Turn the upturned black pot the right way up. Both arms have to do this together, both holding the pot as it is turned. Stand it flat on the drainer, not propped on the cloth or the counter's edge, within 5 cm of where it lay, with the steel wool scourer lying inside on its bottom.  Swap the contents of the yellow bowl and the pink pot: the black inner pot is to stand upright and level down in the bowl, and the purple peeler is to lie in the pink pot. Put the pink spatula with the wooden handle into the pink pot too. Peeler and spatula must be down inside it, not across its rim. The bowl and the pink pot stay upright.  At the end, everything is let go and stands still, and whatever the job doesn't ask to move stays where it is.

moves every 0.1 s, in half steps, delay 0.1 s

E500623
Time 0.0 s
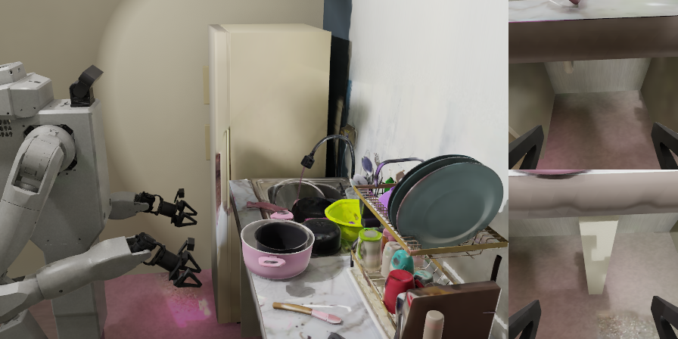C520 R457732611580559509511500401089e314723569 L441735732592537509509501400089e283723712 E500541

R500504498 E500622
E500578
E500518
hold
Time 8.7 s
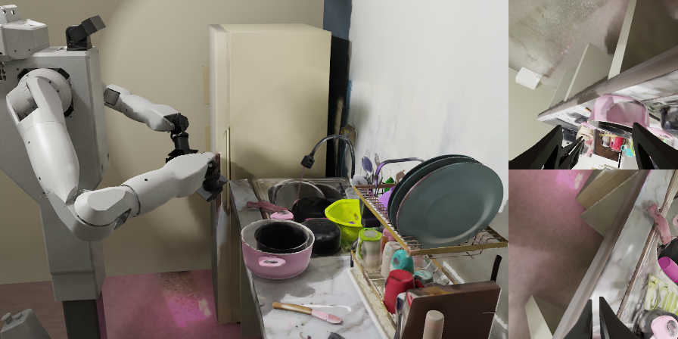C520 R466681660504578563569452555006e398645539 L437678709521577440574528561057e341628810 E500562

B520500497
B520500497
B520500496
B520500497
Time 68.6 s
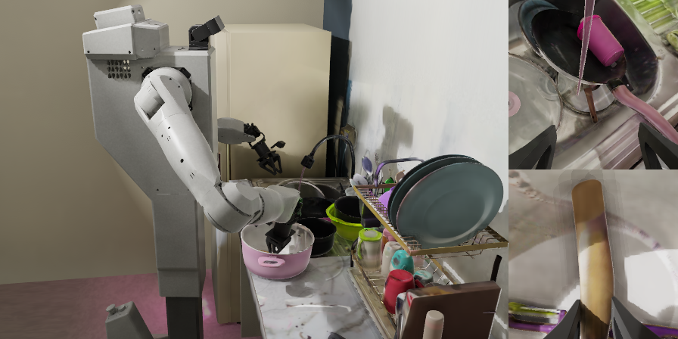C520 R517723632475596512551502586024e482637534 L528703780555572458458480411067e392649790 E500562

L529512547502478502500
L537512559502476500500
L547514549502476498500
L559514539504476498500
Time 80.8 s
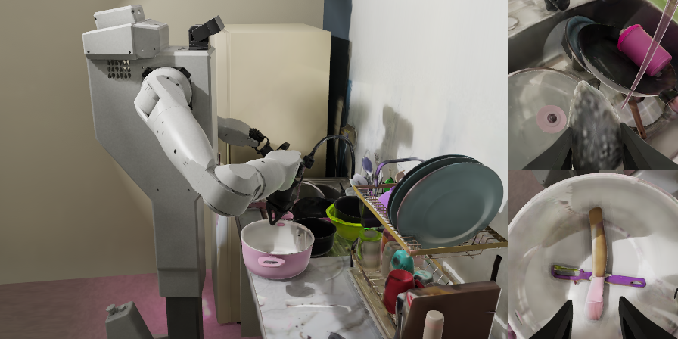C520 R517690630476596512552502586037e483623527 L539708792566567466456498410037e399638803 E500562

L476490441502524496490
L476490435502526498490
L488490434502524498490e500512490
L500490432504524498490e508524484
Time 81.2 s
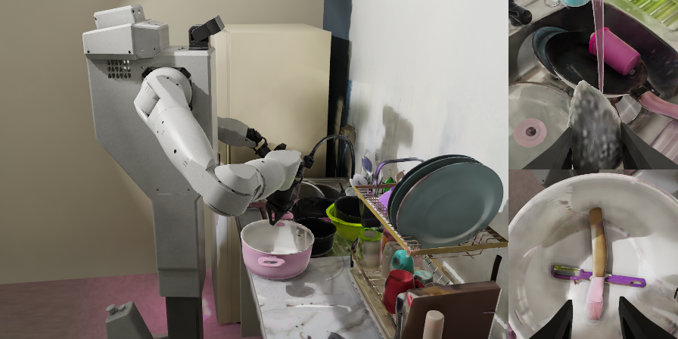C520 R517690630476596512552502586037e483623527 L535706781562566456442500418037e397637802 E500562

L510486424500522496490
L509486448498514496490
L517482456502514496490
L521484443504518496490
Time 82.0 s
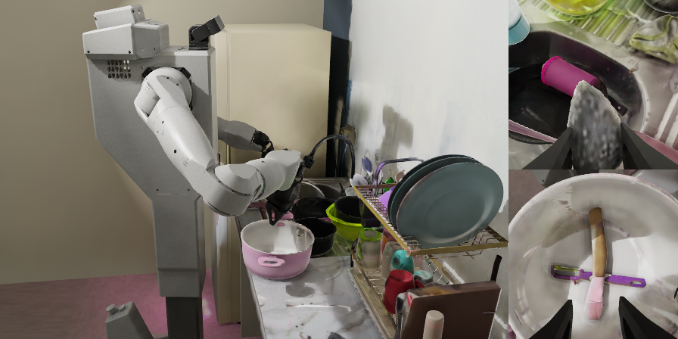C520 R517690630476596512552502586037e483623527 L537704757551565444423504436037e405642802 E500562

L518490428502522498490
L523478453502514496490
L527474457502514494490
L523482441502518496490
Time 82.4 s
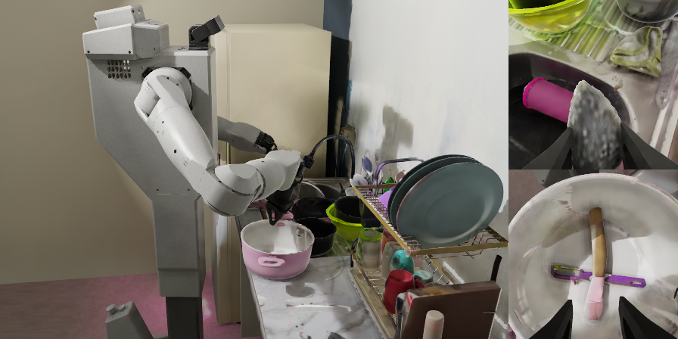C520 R517690630476596512551502586037e483623527 L540704745544565439416506445037e412643803 E500562

L522484427502522496490
L523478455502514494490
L525476457504512496490
L523482443508516498490
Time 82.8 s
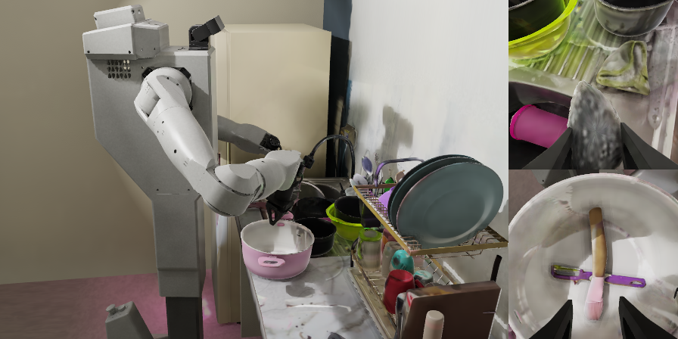C520 R517690630476596512551502586037e483623527 L541703734538565434411507456037e419645804 E500562

L522482425508520500490
L525474451504512496490
L529474457506508498490
L519484470506504500490
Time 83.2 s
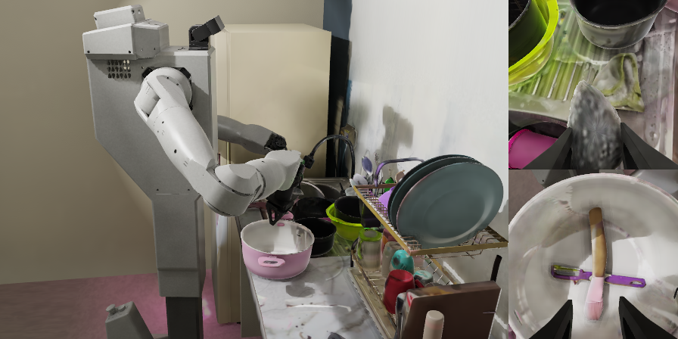C520 R517690630476596512551502586037e483623527 L544702723530569434406509467037e429648803 E500562

L515484454508508502490
L515484468506506502490
L519482456508508502490
L519480468506504500490
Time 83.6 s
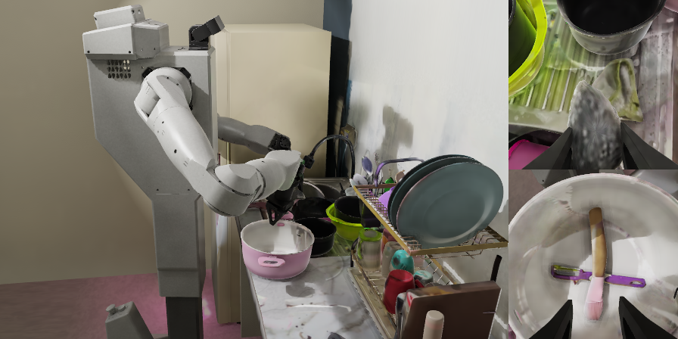C520 R517690630476596512551502586037e483623527 L545702716525574438404509472037e436651801 E500562

L513482474504504498490
L513482466506506500490
L509492470508506504490
L521480451510508502490
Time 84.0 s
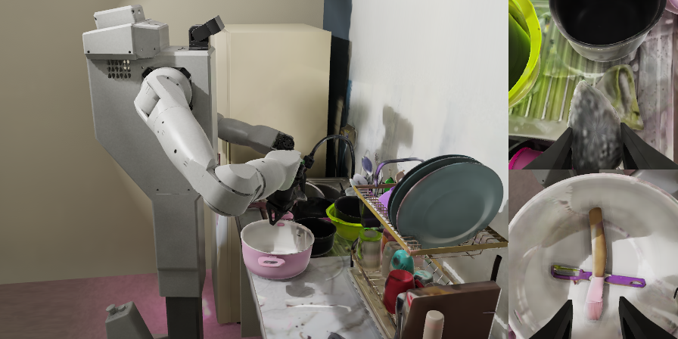C520 R517690630476596512551502586037e483623527 L546701710521578441403508476037e442653798 E500562

L527478439514510502490
L523478447510508502490
L525476439510510502490
L527478437514512502490
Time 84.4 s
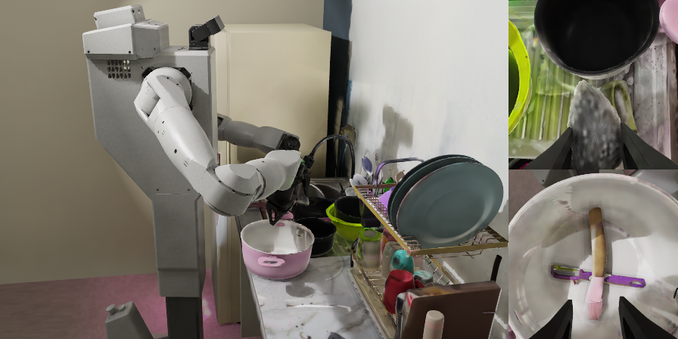C520 R517690630476596512551502586037e483623527 L548700700516582446402507483037e452656794 E500562

L528478425516512504490
L529474443510508500490
L529474439510510502490e573506456
L524480433514510504490
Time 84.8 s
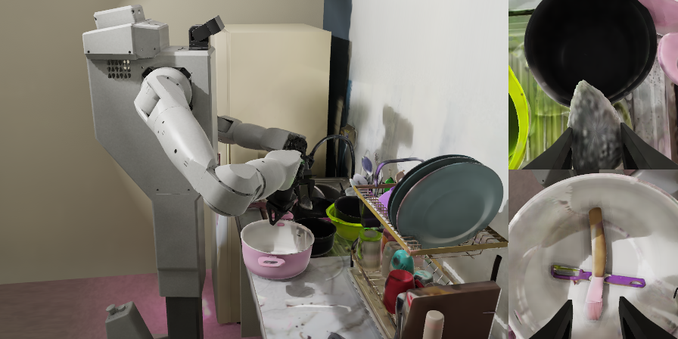C520 R517690630476596512551502586037e483623527 L550699689509588453400506492037e465658787 E500562

L530480427516510504490
L525474441508508502490
L527480443512510502490
L527496441518512504490
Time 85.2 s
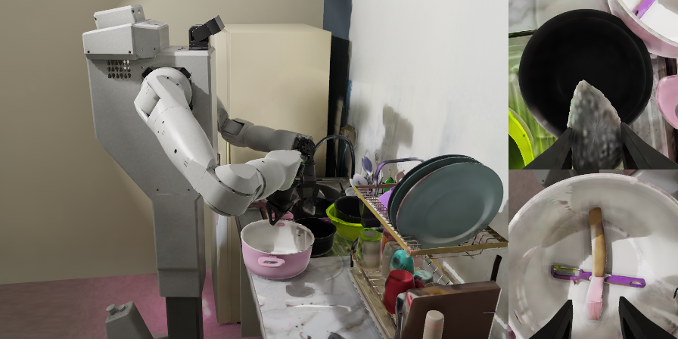C520 R517690630476596512551502586037e483623527 L552697677502592461400502500037e479659778 E500562

L524500435520514506490e582490430
L525512437510510502490e546512433
L521536454
L503546478
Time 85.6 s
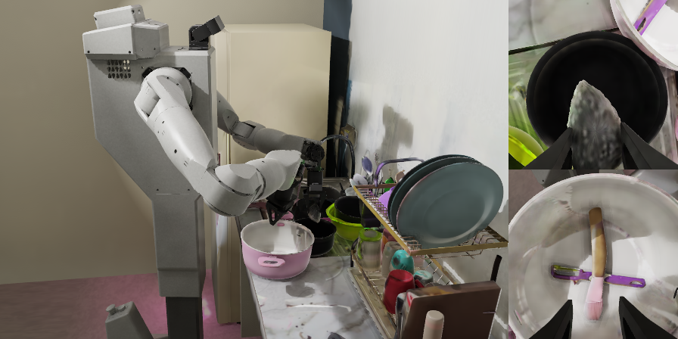C520 R517690630476596512551502586037e483623527 L556700666498595470400500508037e490659768 E500562

L494562498
L496566498
L500554500e471528477
L496550496e471528475
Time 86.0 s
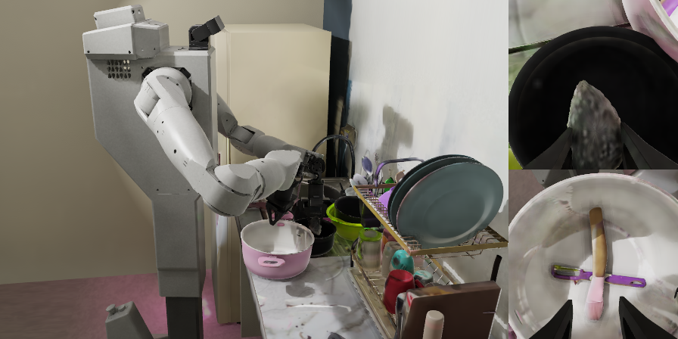C520 R517690630476596512552502586037e482623527 L557711666498596471400500508037e488662764 E500562

L494546492
L494546494
L496536498
L498528498
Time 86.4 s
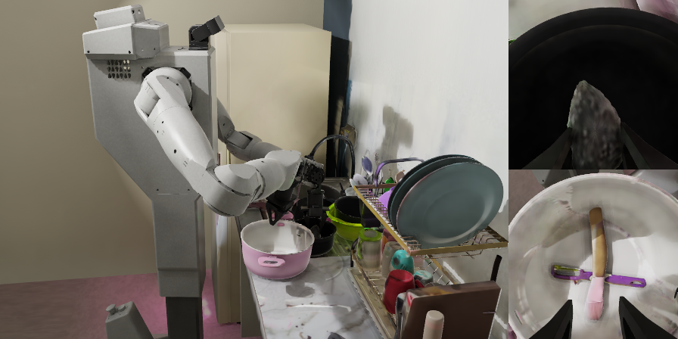C520 R517690630476596512552502586037e482623527 L557720666498596471400500507037e484667760 E500562

L498522496
L498512496e486512484
L498510498e484512484
L496512494
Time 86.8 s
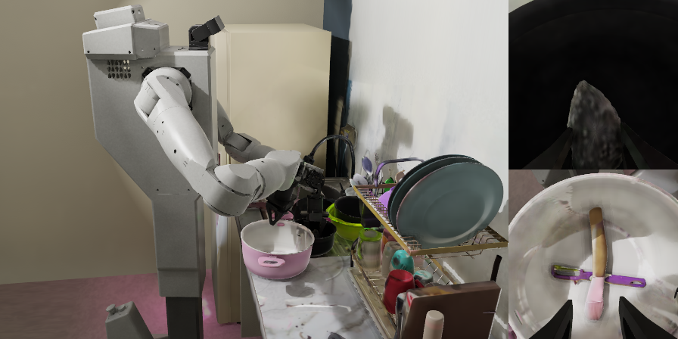C520 R517690630476596512552502586037e482623527 L557725666498596471400500507037e482669759 E500562

L496514496
L498514498
L500514498
L498508498
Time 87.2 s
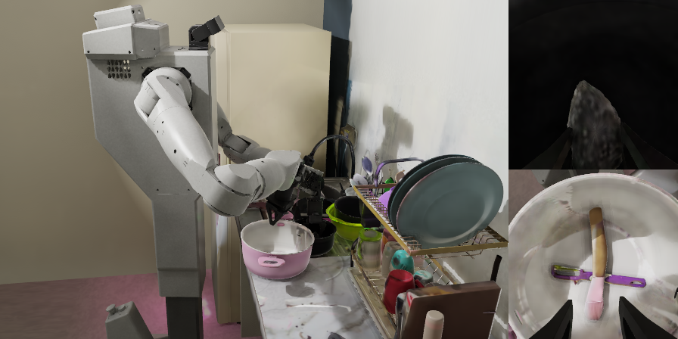C520 R517690630476596512552502586037e482623527 L556728666497596471400499507037e480671757 E500562

L498502496
hold
hold
hold
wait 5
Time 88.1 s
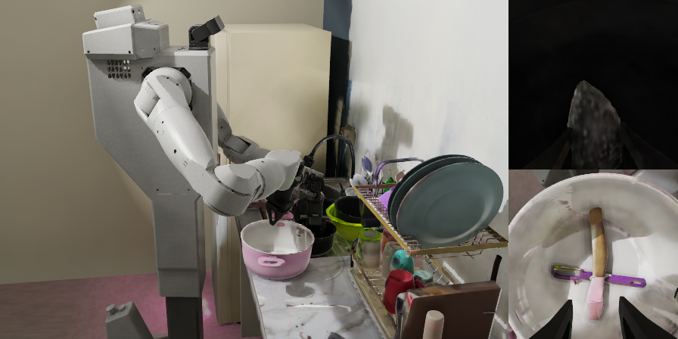C520 R517690630476596512552502586037e482623527 L556729665497596471400499507037e480671756 E500562

L500496500
hold
hold
L500496502500500500515
L500496502500500500515
L500496500500500500514
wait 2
